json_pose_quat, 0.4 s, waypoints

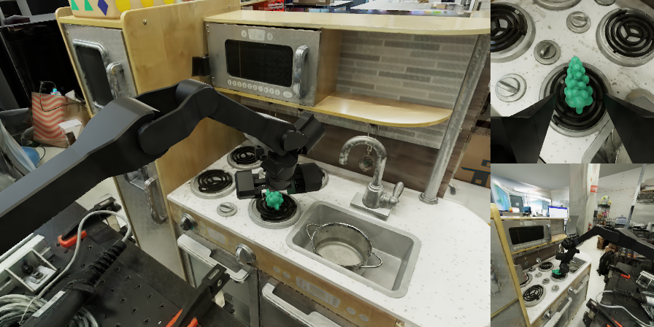R 589 -7 128, 37 34 -86, 70 -71 2, 61. Camera 115 -330 588, 63 55 -55, 63 -77 -5
{"arm": {"position": [0.589, -0.007, 0.128], "rotation": [0.090, -0.892, -0.370, -0.245], "gripper": 0.061}}

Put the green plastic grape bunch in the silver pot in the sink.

{"arm": {"position": [0.600, 0.001, 0.101], "rotation": [0.084, -0.889, -0.376, -0.247], "gripper": 0.062}}
